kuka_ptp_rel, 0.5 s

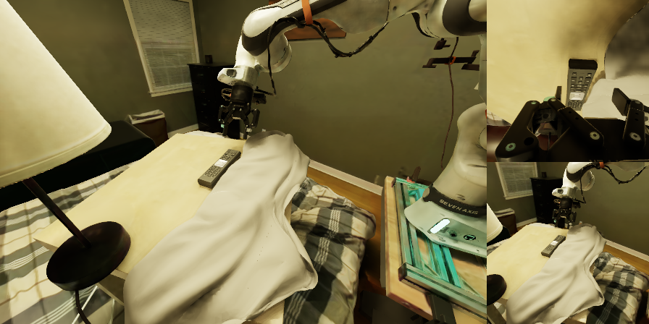R joints 15 27 -4 -87 34 110 -103, 649 257 76, -10 51 -85, -98 -18 1, 75. Camera 315 669 335, 48 -66 -57, -82 -57 -3

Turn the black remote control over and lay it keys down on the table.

PTP_REL {A1 1.52, A2 2.55, A3 0.84, A4 -1.76, A5 0.29, A6 4.92, A7 -0.02}
GRIP(69.6)
